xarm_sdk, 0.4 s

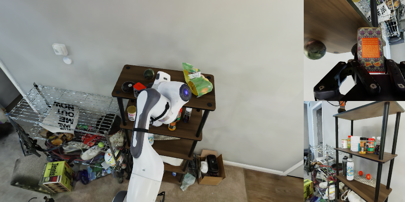R 614 142 773, 44 69 -57, -84 54 -1, 46. Camera -20 -75 1469, 63 15 -76, 23 -97 0
arm.set_servo_cartesian([613.7, 141.5, 772.8, -179.3, 55.1, -121.9])
arm.set_gripper_position(442)

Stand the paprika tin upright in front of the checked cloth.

arm.set_servo_cartesian([606.6, 133.9, 784.1, -180.4, 55.2, -122.2])
arm.set_gripper_position(312)
